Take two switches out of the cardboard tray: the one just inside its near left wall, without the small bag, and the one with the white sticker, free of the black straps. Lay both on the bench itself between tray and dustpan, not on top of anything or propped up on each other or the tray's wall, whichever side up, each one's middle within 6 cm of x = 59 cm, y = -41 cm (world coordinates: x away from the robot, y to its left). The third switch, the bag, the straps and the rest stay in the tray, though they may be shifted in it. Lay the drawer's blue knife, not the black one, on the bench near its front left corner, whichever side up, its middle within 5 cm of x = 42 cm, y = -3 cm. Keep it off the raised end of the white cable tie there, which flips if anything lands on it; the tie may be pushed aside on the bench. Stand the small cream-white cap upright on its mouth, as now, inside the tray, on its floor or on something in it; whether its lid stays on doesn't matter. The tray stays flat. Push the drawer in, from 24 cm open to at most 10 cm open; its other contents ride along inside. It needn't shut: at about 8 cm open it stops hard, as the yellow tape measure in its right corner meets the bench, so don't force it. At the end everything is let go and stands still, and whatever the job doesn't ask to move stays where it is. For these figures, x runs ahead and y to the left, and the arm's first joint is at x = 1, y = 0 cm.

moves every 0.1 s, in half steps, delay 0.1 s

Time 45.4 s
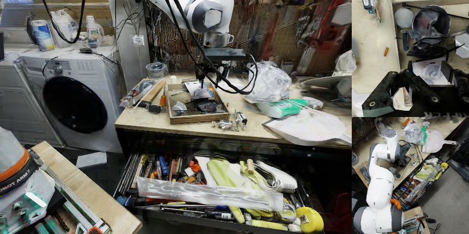C537 R531588421498600501400498498058e439485355

R427498553499512492500
R432500560499510492500
R435500562499510492500
R442502567500510493500
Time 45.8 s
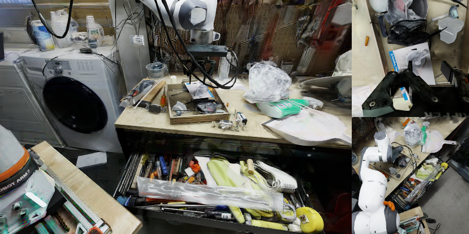C537 R519587431497600500400497503058e434482357

R447502570501510491500
R451502571501510491500
R457502577500510490500
R463502582499510492500
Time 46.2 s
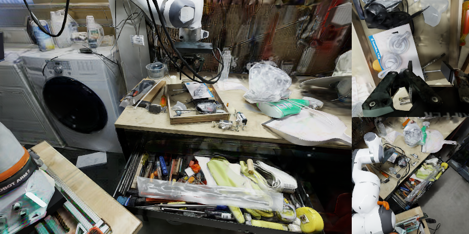C537 R509587441497600500400497506058e431482361

R468502588500510493500
R473504592500510493500
R475508593499512494500
R474510590496510495500
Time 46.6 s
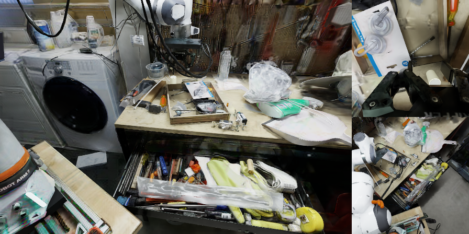C537 R502585454498600502401498510058e429484365

R486510567496508495500
R491514560496508495500
R496518554496508495500
R495518551496508495500
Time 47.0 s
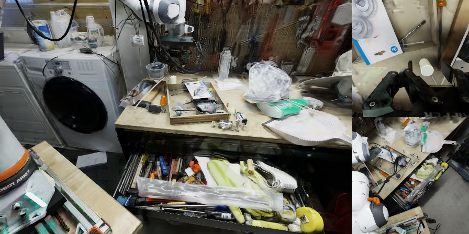C537 R497586463498600501401498513058e428488369

R496518549498508496500
R497518542498506496500e515538523
R501516533498506496500
R505518524498506496500
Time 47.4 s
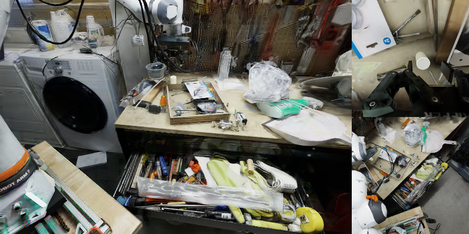C537 R494587469498600501401498514058e429491372

R511522515498504496500
R512524511
R513528509
R510528510
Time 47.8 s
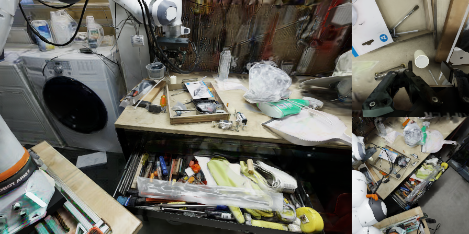C537 R494589470498600501401498515058e429493373

R512522511
R512516511499504494500
R513512509499504494500
R513510509499504494500
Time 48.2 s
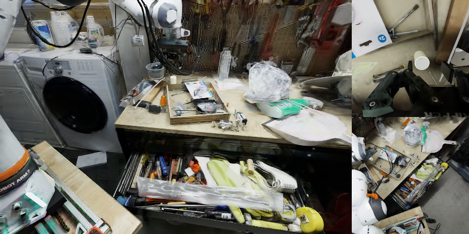C537 R494591470498600500401498515058e430494374

R513510509
R511510508
R509510509
R508506506
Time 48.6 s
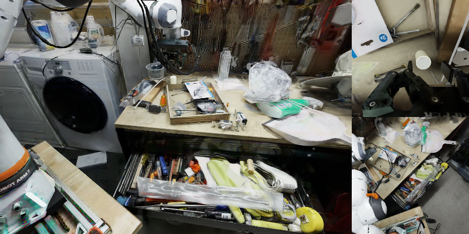C537 R495592471500600499401500516058e430495374

R506504505
R505500504
hold
hold
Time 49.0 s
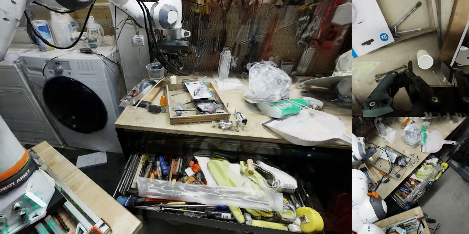C537 R496592471500600500401500517058e431496375

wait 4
R496514502
R495528504
R495538504
R496542502
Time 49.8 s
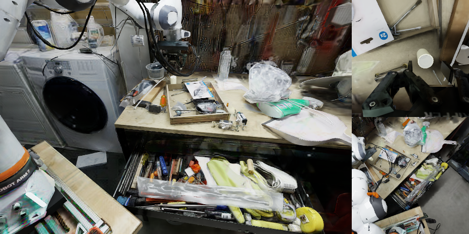C537 R495594472500600500401500516058e431497375

R496530499
R496524499
R496520499
R497518498
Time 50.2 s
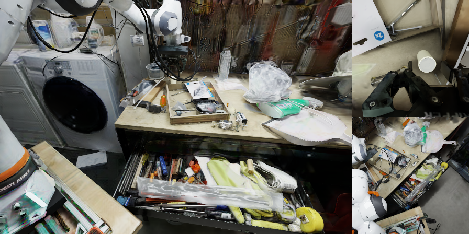C537 R495599472500600500401500516058e432499376

R497516498
R495516496
R495518496
R495520496
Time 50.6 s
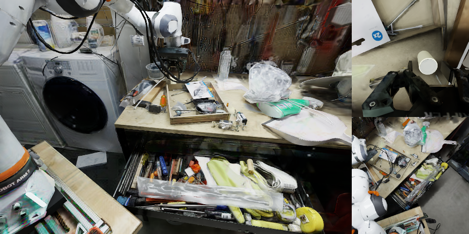C537 R495601473500600500401500516058e432500377

R496516495
R496512495
R496506495
R496502495
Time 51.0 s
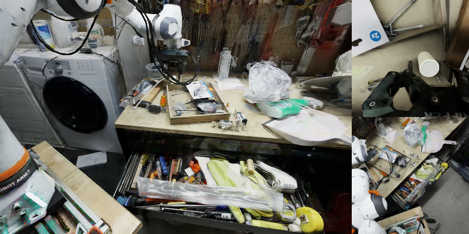C537 R495603473500600500401500516058e432500377

R496502495
R496502495
R496502495
R496500495
R496500495
R498498496
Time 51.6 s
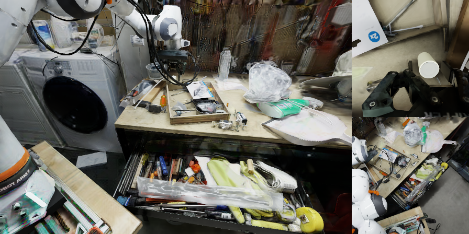C537 R495604473500600500401500516058e432500377

R498496496
R501494496
R501494496
R500496497
hold
